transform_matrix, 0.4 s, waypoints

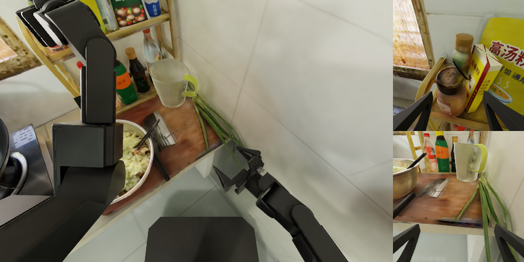R 418 -72 103, 75 63 -18, 64 -77 -1, 99. L 652 363 399, 66 71 -24, 74 -67 2, 67. Base. Camera 219 24 613, 50 0 -86, 0 -100 0
right matrix: 0.139 0.641 0.755 0.418 0.109 -0.767 0.632 -0.072 0.984 -0.006 -0.176 0.103; gripper: 0.099
left matrix: 0.148 0.738 0.659 0.652 0.192 -0.675 0.713 0.363 0.970 0.021 -0.242 0.399; gripper: 0.067
base: 0.000 0.000 0.000

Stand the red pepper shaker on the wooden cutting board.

right matrix: 0.138 0.641 0.755 0.418 0.108 -0.768 0.631 -0.072 0.985 -0.005 -0.175 0.103
left matrix: 0.156 0.748 0.646 0.676 0.197 -0.664 0.721 0.393 0.968 0.015 -0.251 0.387; gripper: 0.068
